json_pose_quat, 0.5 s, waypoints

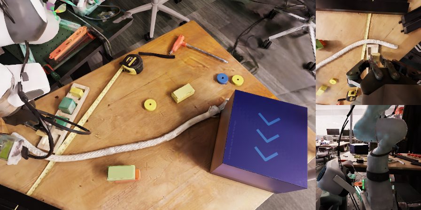R 425 -232 61, -2 -2 -100, -91 -41 2, 27. Camera 779 -190 588, -30 35 -89, 75 66 0
{"arm": {"position": [0.425, -0.232, 0.061], "rotation": [0.011, 0.838, -0.545, -0.002], "gripper": 0.027}}

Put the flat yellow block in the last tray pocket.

{"arm": {"position": [0.437, -0.239, 0.033], "rotation": [-0.001, 0.840, -0.543, -0.004], "gripper": 0.000}}
